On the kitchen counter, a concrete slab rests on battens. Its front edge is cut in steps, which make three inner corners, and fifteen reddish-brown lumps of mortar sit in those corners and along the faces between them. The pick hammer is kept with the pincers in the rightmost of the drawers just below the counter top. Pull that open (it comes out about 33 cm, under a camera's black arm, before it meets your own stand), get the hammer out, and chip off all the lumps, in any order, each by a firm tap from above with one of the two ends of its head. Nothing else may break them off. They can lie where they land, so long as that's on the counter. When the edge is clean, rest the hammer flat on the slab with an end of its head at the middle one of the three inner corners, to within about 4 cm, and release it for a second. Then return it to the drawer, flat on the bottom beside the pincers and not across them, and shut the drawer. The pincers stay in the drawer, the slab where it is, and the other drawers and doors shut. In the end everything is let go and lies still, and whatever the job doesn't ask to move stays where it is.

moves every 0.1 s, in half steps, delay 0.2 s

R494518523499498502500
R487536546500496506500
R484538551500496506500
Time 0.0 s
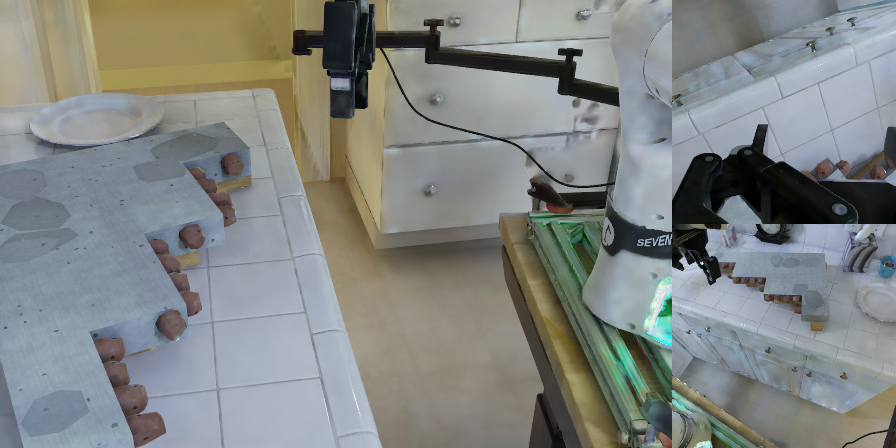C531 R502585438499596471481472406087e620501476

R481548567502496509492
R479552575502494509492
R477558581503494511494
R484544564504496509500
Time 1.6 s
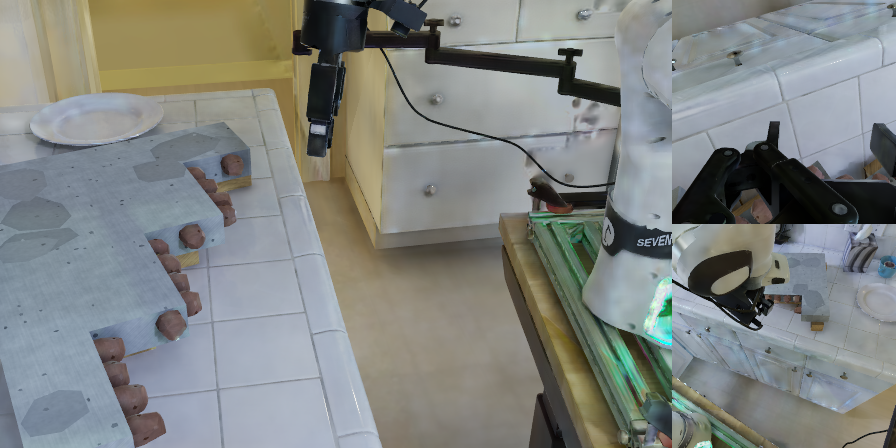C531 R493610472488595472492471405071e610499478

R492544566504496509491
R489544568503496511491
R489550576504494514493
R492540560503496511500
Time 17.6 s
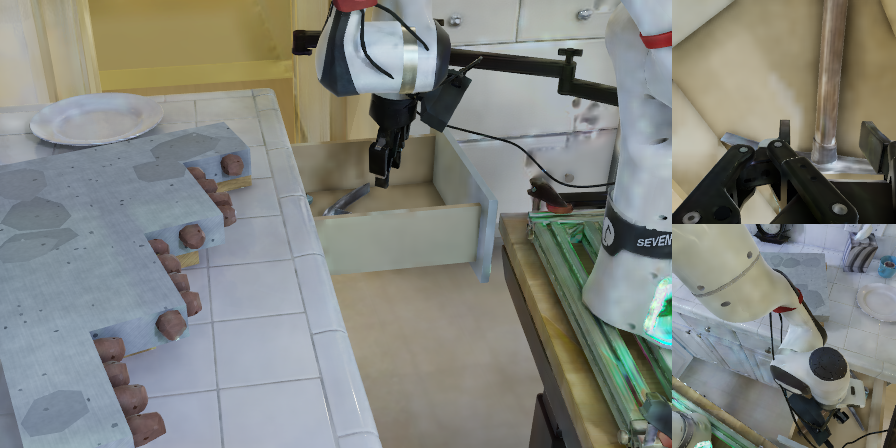C531 R520663561498598519461517409057e546516478

R449486498490488514500
R454488495490488512500
R458490493490490512500
R462490494491492510500
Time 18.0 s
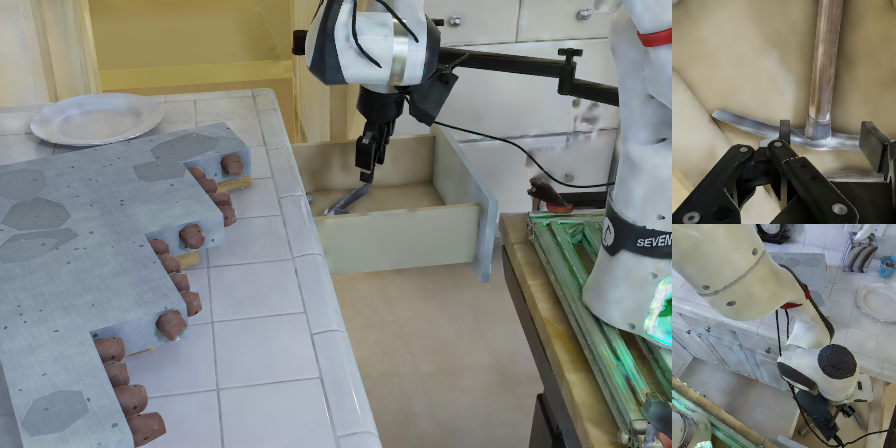C531 R514662563493598517464513408057e546516480

R467492493491492510500
R467492493491492510500
R467492493491492510500
R473492492492492508500
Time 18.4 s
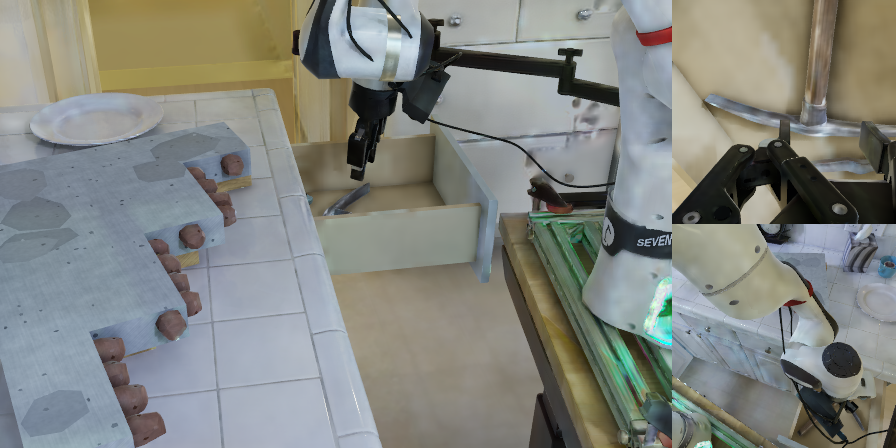C531 R510661563491598516465512407057e546516481

R479492492492492508500
R484494491492494506500
R486494490492494506500
R486494490492494506500
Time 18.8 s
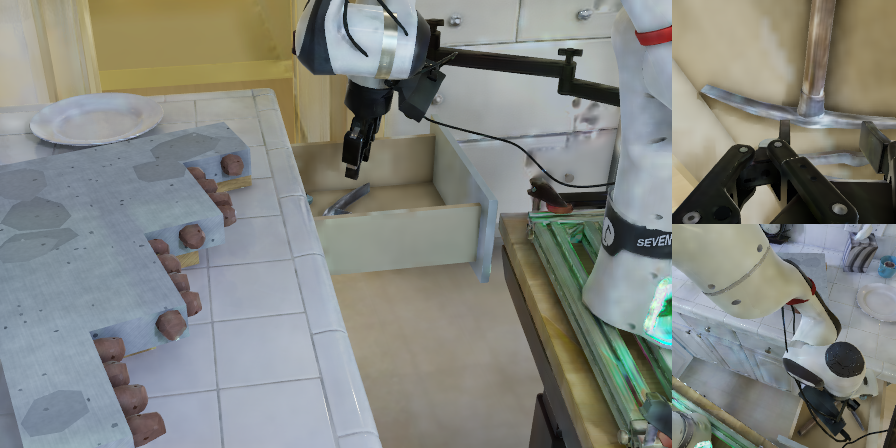C531 R508661563489598515467511406057e546516482

R486494490494494507500
R490494493495496505500
R493494496
R497498497
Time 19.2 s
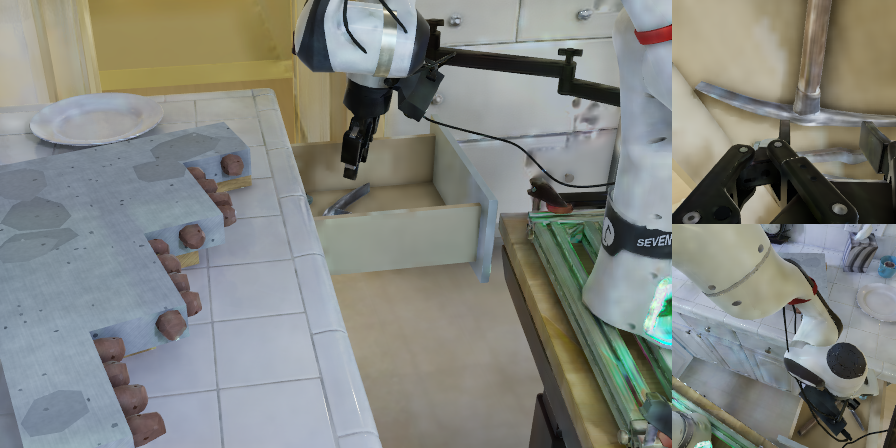C531 R507661563487598513468509406057e547516482

hold
hold
R502504499
R502504499
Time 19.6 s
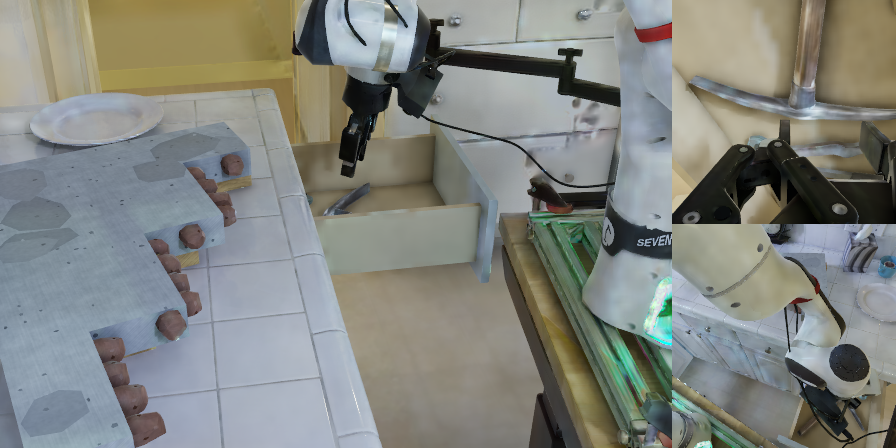C531 R506660562485598512469506405057e548515483

R504504501
R504502501
R504502501
R504502501
R504502501
R504502501
R504502501
R504502501
R504502501
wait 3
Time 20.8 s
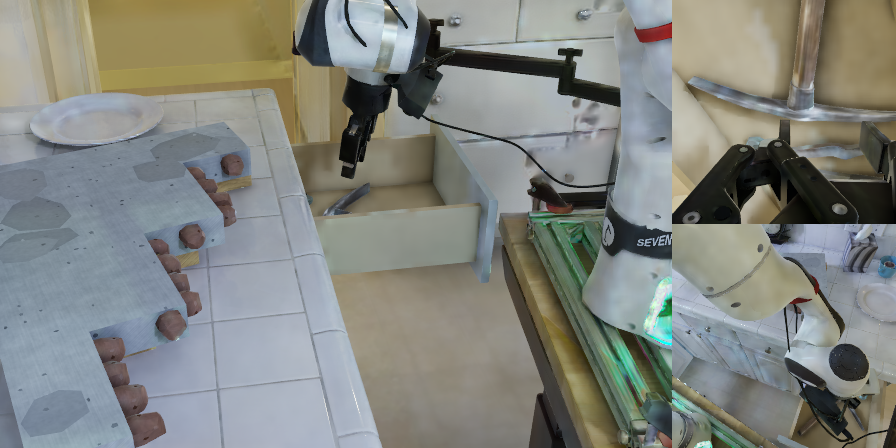C531 R506660562486598511469506405057e548515483

hold
hold
hold
hold
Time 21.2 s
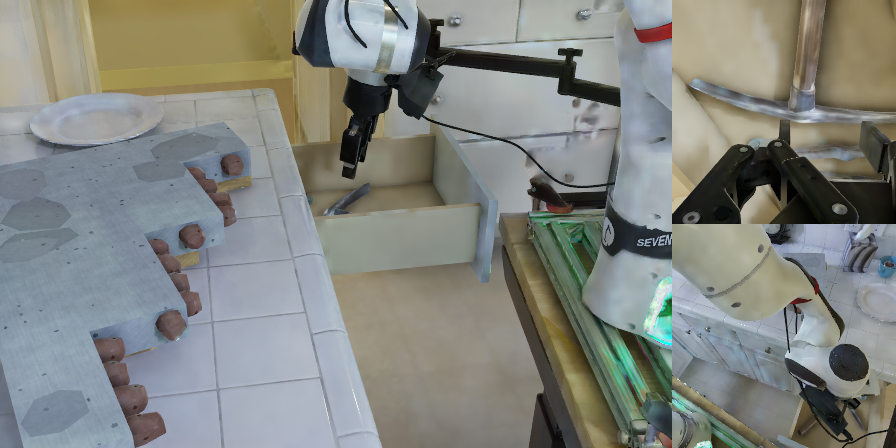C531 R506660562486598511469507405057e548515483

hold
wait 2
R496530507498502501500
R492558514495504503500
R489562516495504503500
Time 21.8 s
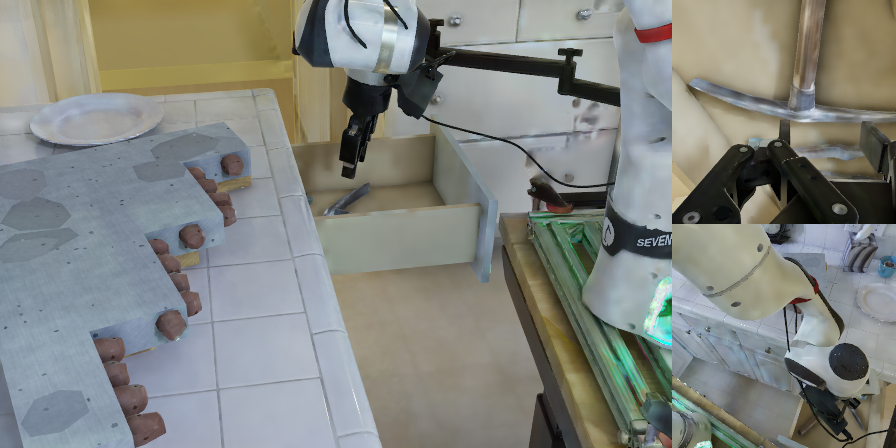C531 R506660562486598512469507405057e548515483

R485578523493502504500
R480590528493502504500
R474600528490502507500
R475608524492502506500
